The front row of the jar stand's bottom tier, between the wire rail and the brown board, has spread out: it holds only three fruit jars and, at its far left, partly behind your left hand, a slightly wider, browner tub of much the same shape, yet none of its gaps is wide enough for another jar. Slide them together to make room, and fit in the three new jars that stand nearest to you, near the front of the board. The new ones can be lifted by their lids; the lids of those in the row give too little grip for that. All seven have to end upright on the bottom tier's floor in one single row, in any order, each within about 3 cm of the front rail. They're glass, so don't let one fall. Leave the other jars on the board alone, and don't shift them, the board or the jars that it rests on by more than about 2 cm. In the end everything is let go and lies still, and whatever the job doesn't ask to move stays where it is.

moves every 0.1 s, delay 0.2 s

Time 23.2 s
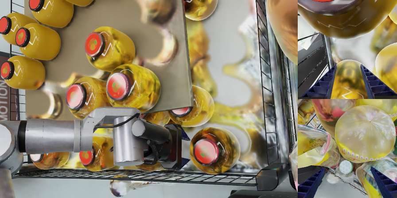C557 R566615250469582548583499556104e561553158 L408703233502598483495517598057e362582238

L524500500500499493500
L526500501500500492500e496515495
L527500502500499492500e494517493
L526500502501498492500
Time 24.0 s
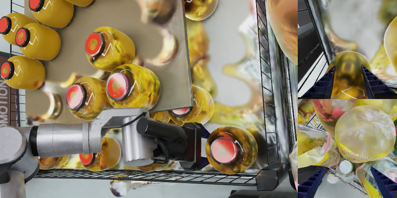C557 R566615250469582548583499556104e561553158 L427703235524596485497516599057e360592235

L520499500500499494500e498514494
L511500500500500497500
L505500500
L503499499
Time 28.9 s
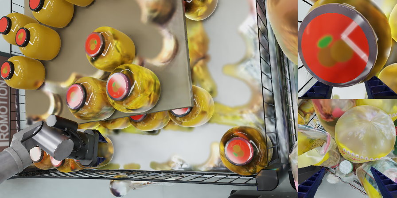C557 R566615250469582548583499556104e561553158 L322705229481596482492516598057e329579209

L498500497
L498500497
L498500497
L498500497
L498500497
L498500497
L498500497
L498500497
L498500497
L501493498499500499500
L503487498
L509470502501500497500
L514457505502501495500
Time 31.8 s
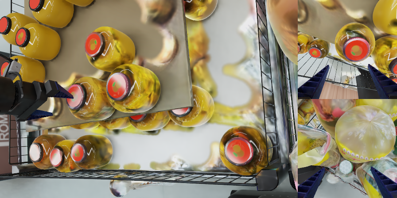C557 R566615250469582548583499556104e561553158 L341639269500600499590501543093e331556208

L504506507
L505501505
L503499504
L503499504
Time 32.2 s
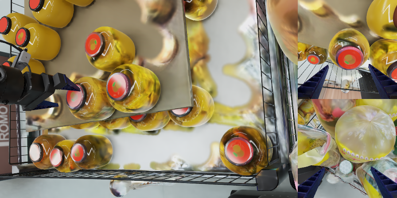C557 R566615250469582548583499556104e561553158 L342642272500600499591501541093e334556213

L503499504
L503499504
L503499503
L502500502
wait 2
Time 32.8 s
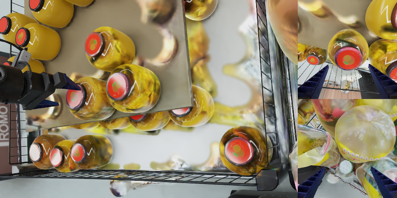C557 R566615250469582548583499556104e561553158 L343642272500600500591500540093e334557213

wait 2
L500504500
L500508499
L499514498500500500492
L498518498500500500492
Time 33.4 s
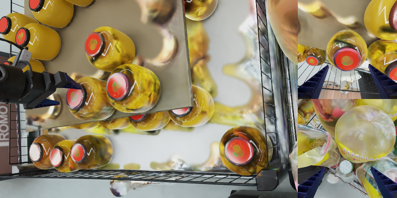C557 R566615250469582548583499556104e561553158 L343643273500600500592500540093e334557213

L498516497499500500491
L498512497499500501495
L498507499500500501470
L498503498500500500472
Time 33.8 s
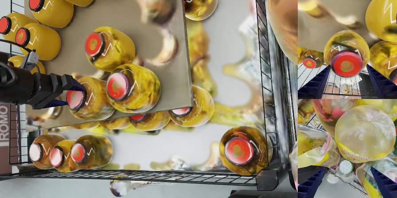C557 R566615250469582548583499556104e561553158 L343649273500600501592500540082e334559214

L500502498499500500484
L500501498499500500487
L500501498499499500487
L500501498500499500487
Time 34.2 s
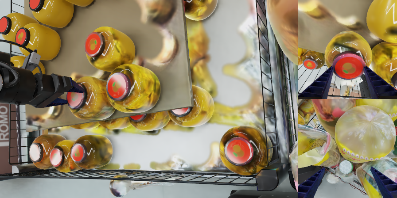C557 R566615250469582548583499556104e561553158 L343650273500600501592500540068e334559214

L500495499
L500489499
L500484500
L500480504
L502486505
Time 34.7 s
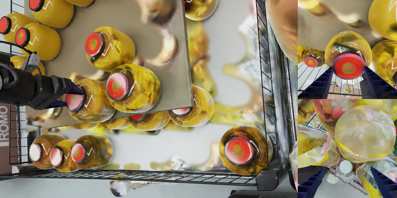C557 R566615250469582548583499556104e561553158 L342648271499600499592502540068e334558214

L502492505
L502495504
L502495504
L502495504
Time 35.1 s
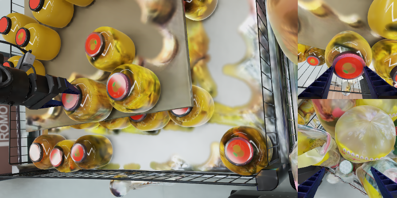C557 R566615250469582548583499556104e561553158 L342645271499600499592502540068e333557213

L502495504
L501495503
L500497502
hold
hold
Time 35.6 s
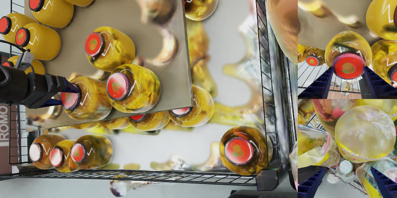C557 R566615250469582548583499556104e561553158 L342644272499600500591500540068e333557212

hold
L501499493
L501499486
L502500469
L502500456
L500501444
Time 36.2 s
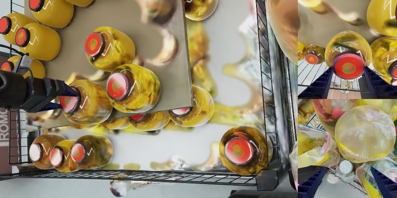C557 R566615250469582548583499556104e561553158 L343643266501600501591499542068e330555206

L501502442
L501503443
L502505445
L501516457
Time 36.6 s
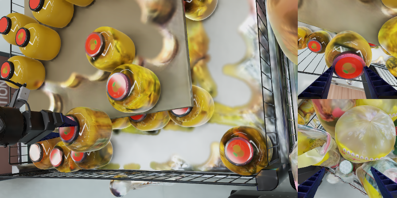C557 R566615250469582548583499556104e561553158 L343643243500600501591499541068e325552188

L500526467
L499537481
L499545488
L500548494
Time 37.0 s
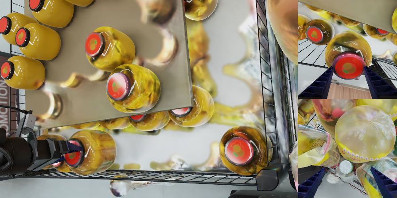C557 R566615250469582548583499556104e561553158 L343652231500600501591499541068e323552179

L499549494
L497549495
L497549495
L497542495
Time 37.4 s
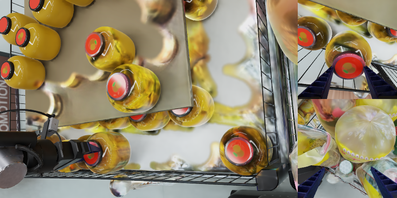C557 R566615250469582548583499556104e561553158 L344671230500600502591499541068e323556187

L498534494
L498525495
L498518495
L498510496499501500519
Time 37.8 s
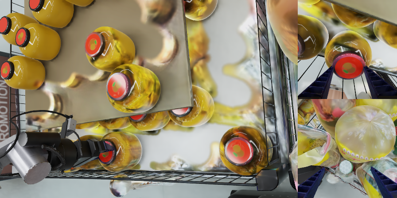C557 R566615250469582548583499556104e561553158 L343685230500600501591499541068e324562195

L498505496499501500519
L500503496499501500513
L501503495
L501503495
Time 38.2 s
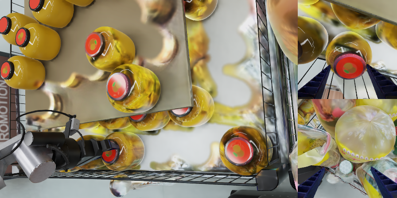C557 R566615250469582548583499556104e561553158 L342687231500600501591500541085e324563197

L501503494
L501503495
L501502496
L500501498
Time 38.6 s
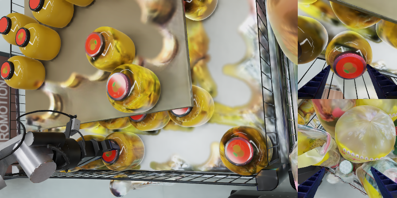C557 R566615250469582548583499556104e561553158 L343687230500600501592500540085e324563197

hold
hold
hold
L500493500
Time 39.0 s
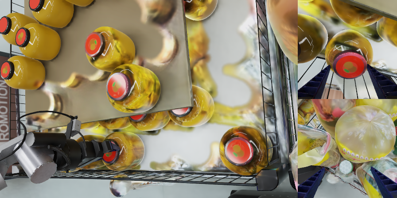C557 R566615250469582548583499556104e561553158 L343687229500600500592500540085e324563196

L500486500
L501468503
L503454504
L508442508
L512437509
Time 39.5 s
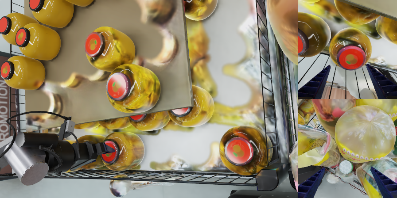C557 R566615250469582548583499556104e561553158 L342676229499600499592501540085e324558191

L514436513
L515437515
L520447523501500500505
L524457530501500500505
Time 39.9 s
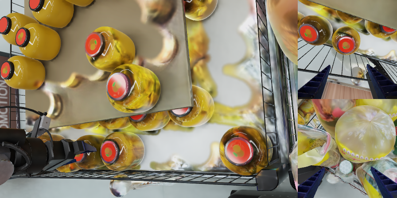C557 R566615250469582548583499556104e561553158 L347650232500600499592501540085e324552184

L530472541
L535483549
L538492552
L538496553
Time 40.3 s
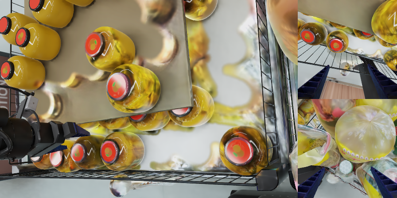C557 R566615250469582548583499556104e561553158 L359639247499600499592501540089e328551196

L538498552
L538498552
L530501542e531501538
L522504532e526501527
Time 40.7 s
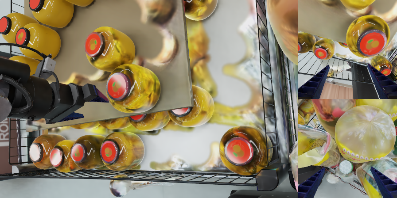C557 R566615250469582548583499556104e561553158 L375638268499600500592501540089e338553217

L511509519
L507511510
L501508503
L500502501
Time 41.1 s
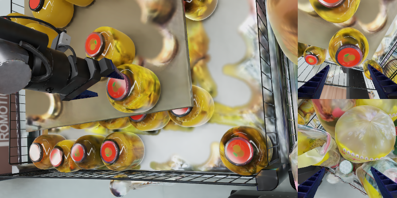C557 R566615250469582548583499556104e561553158 L382642276500600500592500540089e347554226

hold
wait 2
L500504501
L500509501
L499514500
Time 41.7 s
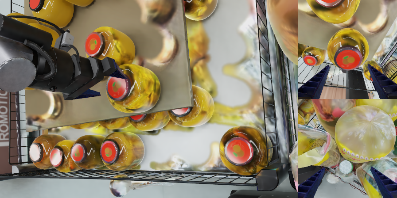C557 R566615250469582548583499556104e561553158 L382643277500600500592500540089e347555227

L498516500
L498515500500500500492
L499512500500500500492
L499506501501500500467
